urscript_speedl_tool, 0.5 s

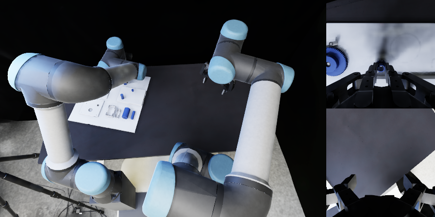R 216 694 503, 0 100 0, 77 0 -64, 85. L -231 963 743, 0 100 0, 98 0 -20, 14. Camera 1007, 0 87 50, 100 0 0

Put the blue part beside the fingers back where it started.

speedl(in_tool([0.000, 0.000, 0.000, 0.00, 0.00, 0.00]), a=5) # right
rq_move(0) # right
speedl(in_tool([0.000, 0.000, 0.005, 0.00, 0.01, 0.00]), a=5) # left
rq_move(167) # left
